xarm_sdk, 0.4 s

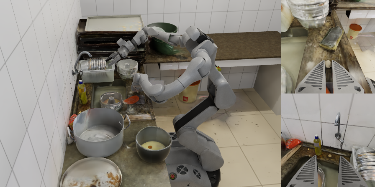R 592 -313 272, 82 23 -53, 27 -96 0, 70. L 364 -267 18, -6 -68 -73, -100 8 1, 19. Camera 517 1574 1254, -8 -82 -56, -100 10 0
right.set_servo_cartesian([591.9, -313.2, 272.4, 179.7, -58.2, 15.7])
right.set_gripper_position(494)
left.set_servo_cartesian([364.4, -266.9, 18.0, 179.3, -43.1, -94.1])
left.set_gripper_position(136)

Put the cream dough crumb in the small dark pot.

right.set_servo_cartesian([591.9, -313.1, 272.3, 179.6, -58.2, 15.8])
left.set_servo_cartesian([364.9, -265.0, 35.3, 179.3, -43.3, -94.1])
left.set_gripper_position(106)
